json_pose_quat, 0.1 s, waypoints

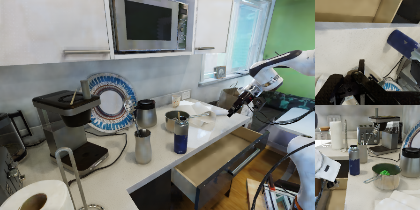R 300 -412 162, 53 56 -64, 0 75 66, 68. Camera 324 543 550, 41 -84 -36, -90 -43 -1
{"arm": {"position": [0.300, -0.412, 0.162], "rotation": [0.258, 0.100, 0.899, 0.339], "gripper": 0.068}}

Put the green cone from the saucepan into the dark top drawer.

{"arm": {"position": [0.337, -0.414, 0.165], "rotation": [0.252, 0.066, 0.904, 0.339]}}
